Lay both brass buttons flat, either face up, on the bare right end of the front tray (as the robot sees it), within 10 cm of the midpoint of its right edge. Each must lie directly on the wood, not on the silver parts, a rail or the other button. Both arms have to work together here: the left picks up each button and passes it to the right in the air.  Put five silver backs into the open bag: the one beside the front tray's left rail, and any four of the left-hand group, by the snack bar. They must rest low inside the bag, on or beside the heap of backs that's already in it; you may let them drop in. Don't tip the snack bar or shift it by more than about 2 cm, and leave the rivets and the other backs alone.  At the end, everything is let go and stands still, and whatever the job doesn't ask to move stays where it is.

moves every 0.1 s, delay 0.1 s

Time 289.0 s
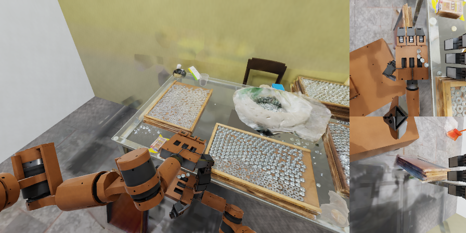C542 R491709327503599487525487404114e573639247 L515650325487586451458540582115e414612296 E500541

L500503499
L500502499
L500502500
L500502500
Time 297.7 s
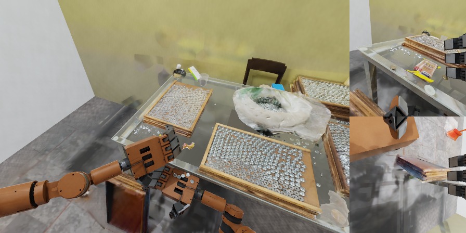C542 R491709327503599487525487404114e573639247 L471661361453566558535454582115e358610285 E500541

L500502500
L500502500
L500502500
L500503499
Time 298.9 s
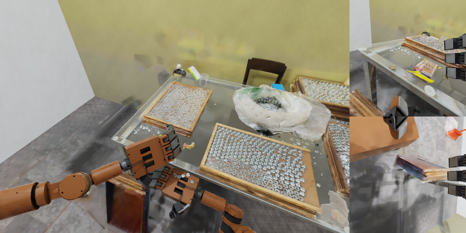C542 R491709327503599487525487404114e573639247 L472662361453566558535453581115e359611284 E500541

L502500494498497500500
L505500488496493499500
L506500485494492498500
L504499491496495499500
L504499491496494499500
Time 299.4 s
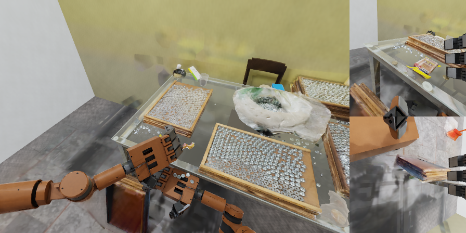C542 R491709327503599487525487404114e573639247 L473661357449569552527456586115e361606290 E500541

L506498489495493499500
L507498486494492499500
L505497491496494500500
L505499490496495500500
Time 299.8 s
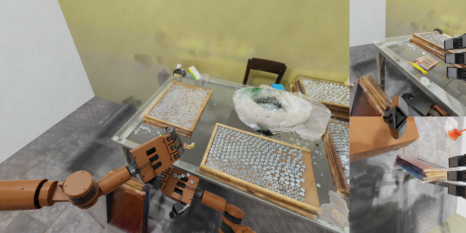C542 R491709327503599487525487404114e573639247 L475661353444572542518461590115e366604294 E500541

L507498488496493499500
L507498487495492499500
L505499490496494499500
L506498491496494499500
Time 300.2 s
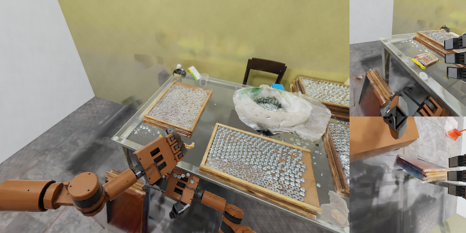C542 R491709327503599487525487404114e573639247 L478660349442574533510466594115e372606297 E500541

L507497489495493499500
L507497488495492499500
L506498490496493500500
L507498490495493499500e520501505
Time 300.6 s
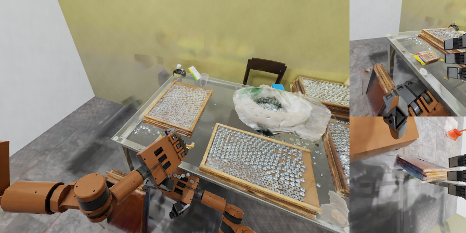C542 R491709327503599487525487404114e573639247 L481658344439577521498473596115e380608298 E500541

L508497489495492499500e522500506
L508497488495492499500
L506497490496494500500
L507497491495493500500
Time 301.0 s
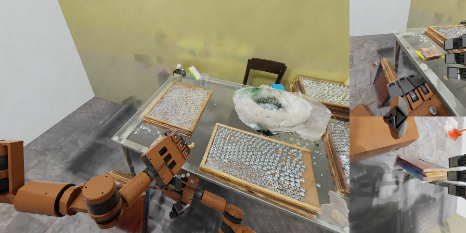C542 R491709327503599487525487404114e573639247 L484657341439579510489479597115e388609299 E500541

L508497490495492499500
L509496490495491499500e526498503
L507497493496494500500e520494505
L507497492496494500500
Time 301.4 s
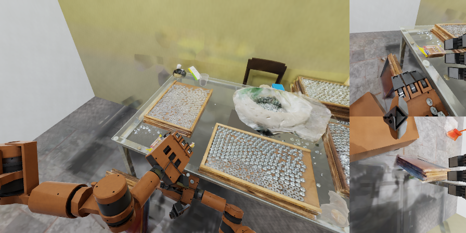C542 R491709327503599487525487404114e573639247 L487656337439580497477486596115e399610299 E500541

L508496491496492499500
L509496489495491499500
L506498492496494500500e517496501
L507497493496494500500e518495501
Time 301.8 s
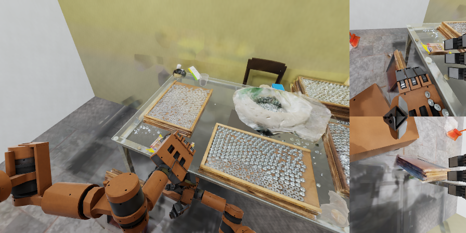C542 R491709327503599487525487404114e573639247 L490654333441580487468491594115e407611299 E500541

L509496492495492499500
L509496492495493499500
L509495492495493499500
L509496491495491500500
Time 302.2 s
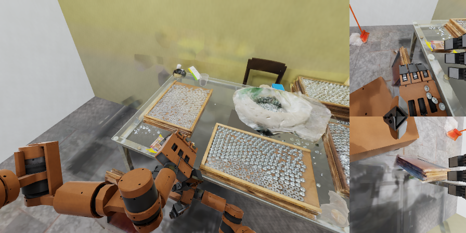C542 R491709327503599487525487404114e573639247 L493653331444579476458498591115e415610298 E500541

L509496492495492500500
L509496492495492499500
L510495492495491499500
L508496494495493500500
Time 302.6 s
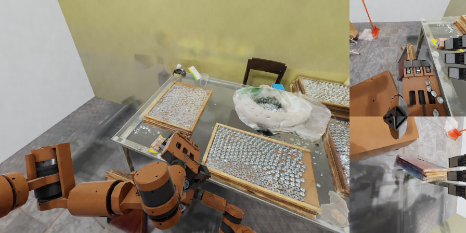C542 R491709327503599487525487404114e573639247 L498651328449578463447505585115e424609295 E500541

L504494496497497500500
L501491498
L499485500
L499480500e503485509
